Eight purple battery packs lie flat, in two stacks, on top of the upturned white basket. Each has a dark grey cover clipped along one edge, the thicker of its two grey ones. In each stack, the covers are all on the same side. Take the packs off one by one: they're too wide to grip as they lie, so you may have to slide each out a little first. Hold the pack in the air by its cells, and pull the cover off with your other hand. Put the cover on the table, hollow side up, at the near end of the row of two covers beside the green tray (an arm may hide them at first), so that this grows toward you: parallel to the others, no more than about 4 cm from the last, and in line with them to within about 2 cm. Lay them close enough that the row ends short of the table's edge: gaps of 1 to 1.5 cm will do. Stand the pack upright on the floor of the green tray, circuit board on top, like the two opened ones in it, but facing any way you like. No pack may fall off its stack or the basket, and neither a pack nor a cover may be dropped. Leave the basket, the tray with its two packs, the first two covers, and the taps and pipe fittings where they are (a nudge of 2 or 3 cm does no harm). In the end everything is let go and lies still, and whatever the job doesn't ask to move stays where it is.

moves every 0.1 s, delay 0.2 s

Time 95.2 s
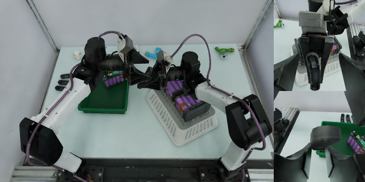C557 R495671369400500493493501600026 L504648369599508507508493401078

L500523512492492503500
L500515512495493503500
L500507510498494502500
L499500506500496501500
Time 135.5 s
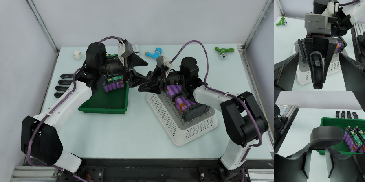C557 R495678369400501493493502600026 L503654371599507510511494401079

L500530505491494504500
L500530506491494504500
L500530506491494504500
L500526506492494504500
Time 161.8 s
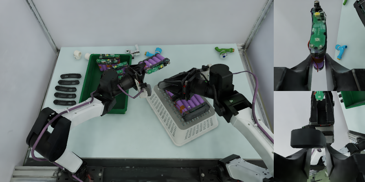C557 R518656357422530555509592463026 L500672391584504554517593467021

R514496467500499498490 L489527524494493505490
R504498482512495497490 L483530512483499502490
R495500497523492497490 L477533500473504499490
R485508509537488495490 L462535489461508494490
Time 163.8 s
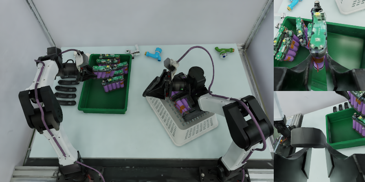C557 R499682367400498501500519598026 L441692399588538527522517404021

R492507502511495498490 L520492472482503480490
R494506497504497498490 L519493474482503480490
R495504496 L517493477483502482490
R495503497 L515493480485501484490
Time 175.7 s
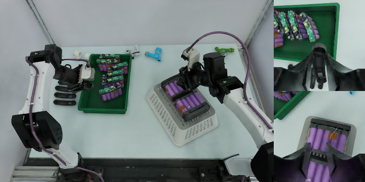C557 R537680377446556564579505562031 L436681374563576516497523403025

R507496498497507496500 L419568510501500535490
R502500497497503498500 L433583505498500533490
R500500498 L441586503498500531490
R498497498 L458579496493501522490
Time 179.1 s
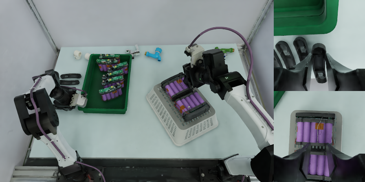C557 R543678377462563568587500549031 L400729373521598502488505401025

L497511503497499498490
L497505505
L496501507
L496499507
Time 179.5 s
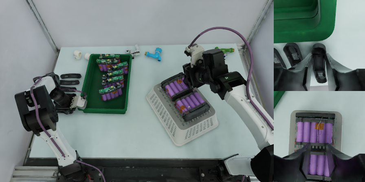C557 R543678377462563568587500549031 L400734371523597496489499401025

L496499507
L496499507501499500514
L496499507501499500512
L496499506501499500511
L498498505
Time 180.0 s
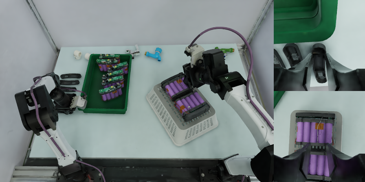C557 R543678377462563568587500549031 L399734372523597496489498401030

L499496504
L500497503
L501493499502499500500
L501488496503499501500
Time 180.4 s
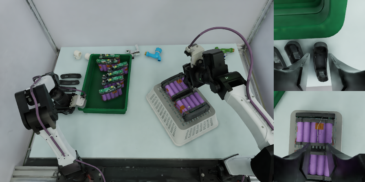C557 R543678377462563568587500549031 L398734373523597496490499401036

L501480495505499502500
L502471493507499502500
L504462490505497501500
L508458485501496498500
L521452489505484491518
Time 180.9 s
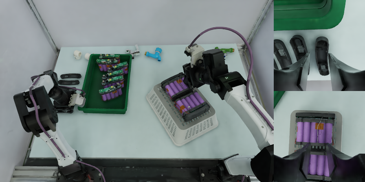C557 R543678377462563568587500549031 L398727374521598504490506401036

L532444499511471485518
L542439506519461481514
L548438510522457478500
L556447507520456473500
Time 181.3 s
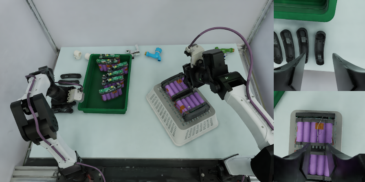C557 R543678377462563568587500549031 L402713372526595516510514401054

L562458504516457469500
L568467503510460462500
L572469504507463458500
L576473505502469453500
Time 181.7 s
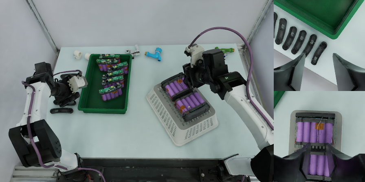C557 R543678377462563568587500549031 L415699372532585542546525415054

L578476505499475450500
L578479506496481447500
L577481506495486446500
L576478506495489445500
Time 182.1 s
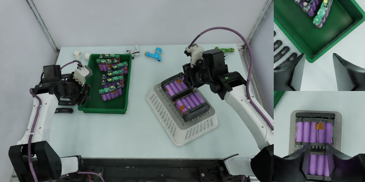C557 R543678377462563568587500549031 L435692371547569555574502433054

L575473507497491445500
L574467505498493445500
L573461504499493444500
L572460500496496444500
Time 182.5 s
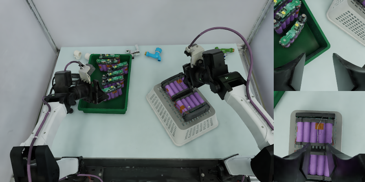C557 R543678377462563568587500549031 L455692371567548557574459447054

L571460496493497443500
L572469492485502445500
L572480488477506446500
L569489487470510451500
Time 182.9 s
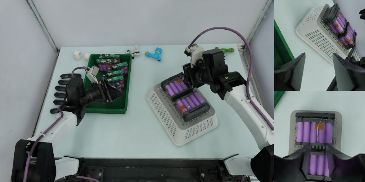C557 R543678377462563568587500549031 L474689370579522557552426456054

L565492487466513455500
L559492494471511464500
L552487501479507472500
L544480509491503482500
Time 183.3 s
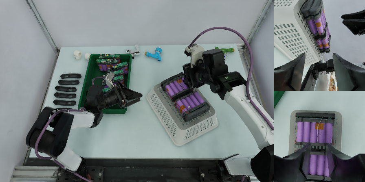C557 R543678377462563568587500549031 L495696367589510544517402487054

L540482514498500489500
L524485510502498494500
L513488507503497496500
L504489503503497496500
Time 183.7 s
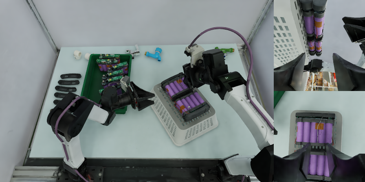C557 R543678377462563568587500549031 L508698368593506536504400505054

L503489503504497496500
L503488502504498496500
L503489502504498497500
L503489501505498497500
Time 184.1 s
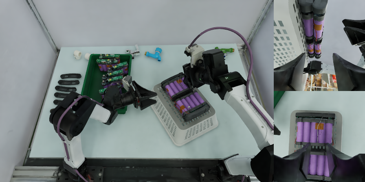C557 R543678377462563568587500549031 L510699369593506537504400507054

L503490500505499497500
L502491500504500497500
L500494500
L500497501
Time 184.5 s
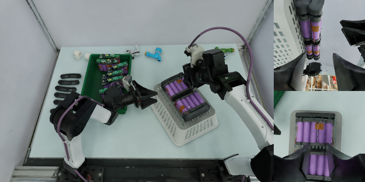C557 R543678377462563568587500549031 L511697369592503538502400504054

L500500500
L499502500
L499503500
L499503500
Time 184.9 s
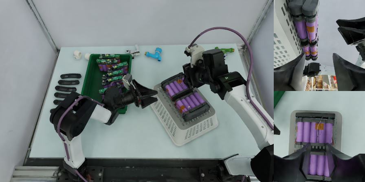C557 R543678377462563568587500549031 L511695369592500538500400502054

L499502500
hold
hold
R507511506495499496470 L508502504499500501500
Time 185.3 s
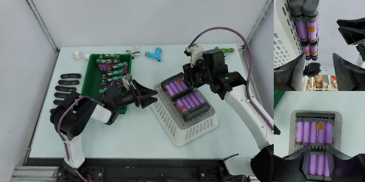C557 R543678377462563568587500549031 L511695369592501538500400502054

R514522513489497493470 L515503509499499502500
R526535530481497489480 L522503513
R535540542477497486500 L525504512500499502500
R531539542482499488500 L523507510
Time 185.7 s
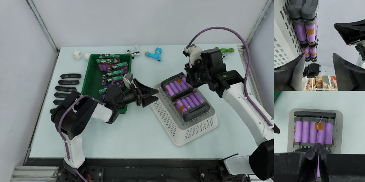C557 R544682380463568564587500550000 L513695371592500538499400502054

R520538532489499491500 L520510510
R506533511494499496500 L516512509
R499525503 L514514508
R495516496 L509511505
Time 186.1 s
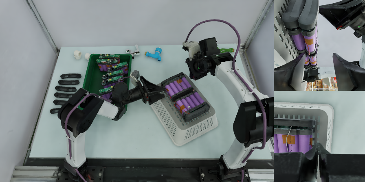C557 R552697393471581550587501549000 L520695374593500538500400501054

R491512489499500499500 L505508503
R488503488 L502503502
R487494490 L502501501
R489491490502503499500 L502501501
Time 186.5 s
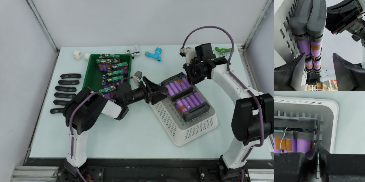C557 R549704391471584547586501551000 L522698375592502538501400503054

R486491487 L502501501
R481492484 L502501501
R479492483499500503500
R482493485498499504500
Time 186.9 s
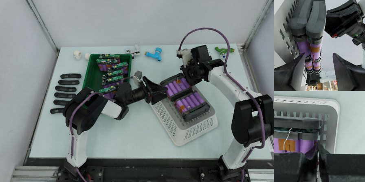C557 R548704390475583550587497549000 L523698376592501539500400503054

R486494487498499504500
R486495487497498505500
R486495487498498505500
R490483486496498505500
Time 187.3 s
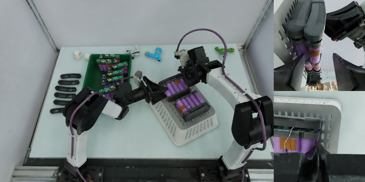C557 R546703389477583551587495549000 L523698376592501539501400502054

R495472484494498504500
R494451477500498508540
R492432471507499511540
R492425458515501513540
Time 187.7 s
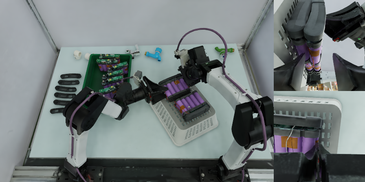C557 R546701389476583550587496549003 L523698376592501539501400502054

R491422449519502515513
R493441448516501512509
R494457457512501510500
R497479477506501506500
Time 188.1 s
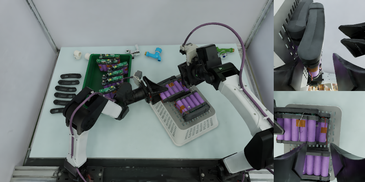C557 R543679377466571562587498549048 L523699376592502539501400501054

R499495490501502503500
R502502499499503501500
R502502501
R502501502
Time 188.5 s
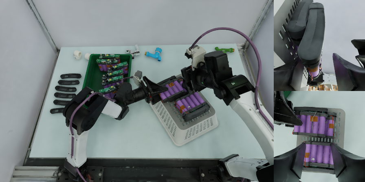C557 R542671369461562568586499550050 L523699376592502539501400501054

R502501502
R502500502
R501501501
R501500501
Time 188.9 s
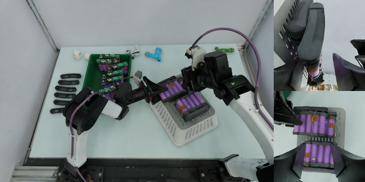C557 R542671369461563568587500549050 L523699376592502539501400501054

hold
hold
hold
hold
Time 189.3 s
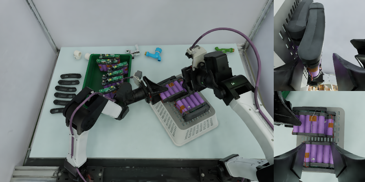C557 R542671369462563568588500548050 L523699376592502539501400501054

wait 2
L496500498500501500500
L493499497
L489500497
L485500496
L487500495
L488500495
L488499495
L489498495
L489499495
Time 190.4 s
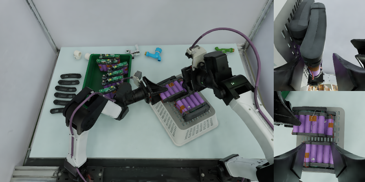C557 R542671369462563568588500548050 L522699376592502539502400502054

L489498495
L491497495
L495492497
L498490497503501498500
L500491498503501498500
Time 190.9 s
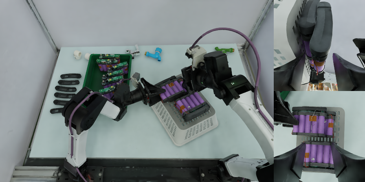C557 R542671369462563568588500548050 L520701375592505539503400504054

L500494499
L500497500
hold
hold
